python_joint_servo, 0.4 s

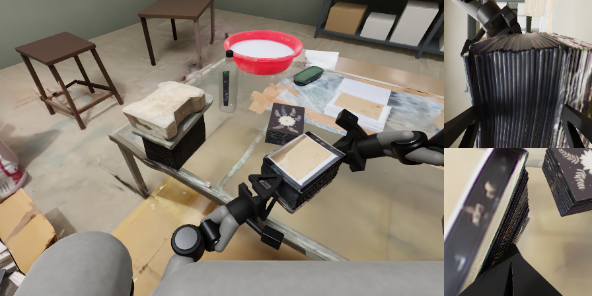R joints 10 86 6 -129 47 20 -37, 483 -228 110, 39 62 -68, 86 -52 2, 0. L joints 38 18 -15 -133 -93 -44 1, 374 -70 109, 54 -84 6, 3 -6 -100, 77. Torso joints 241. Base. Camera 65 60 561, 70 0 -71, 0 -100 0
right.servo_j([0.175, 1.505, 0.102, -2.254, 0.826, 0.351, -0.649])
right.gripper.move(0.000)
left.servo_j([0.668, 0.315, -0.259, -2.326, -1.626, -0.767, 0.022])
left.gripper.move(0.077)
torso.move(0.241)
base.move(0.000, 0.000, 0.000)

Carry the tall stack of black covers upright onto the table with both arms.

right.servo_j([0.192, 1.952, -0.092, -2.231, 1.104, -0.030, -0.461])
left.servo_j([0.620, 0.297, -0.338, -2.264, -1.660, -0.795, 0.006])
